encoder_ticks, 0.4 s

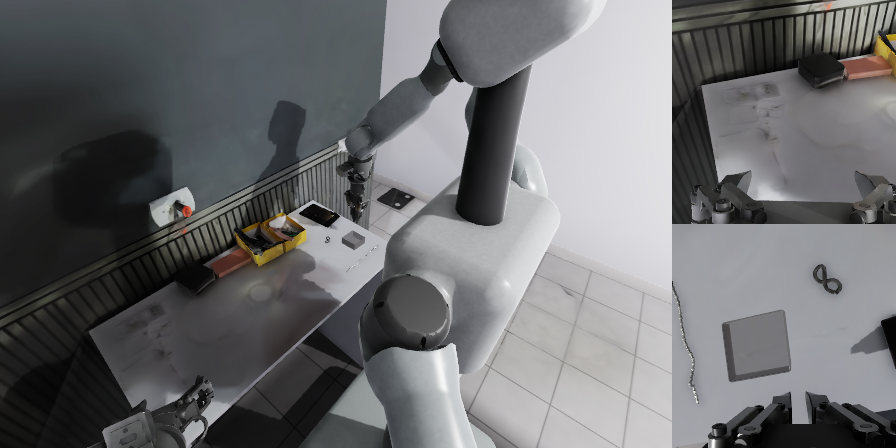R joints 75 62 -141 101 74 -21 -38, 449 -281 62, -1 1 -100, 98 -18 -1, 15. L joints 135 -49 -112 -122 -51 35 50, 285 456 205, 73 -31 -61, -37 -93 3, 89. Camera -103 470 796, 51 -59 -63, -76 -66 1
2900,2748,439,3192,2886,1808,1610,15,3585,1493,770,660,1462,2450,2618,89

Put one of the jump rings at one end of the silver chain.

2736,2825,496,2886,2958,1773,1492,15,3585,1493,770,660,1462,2450,2618,89
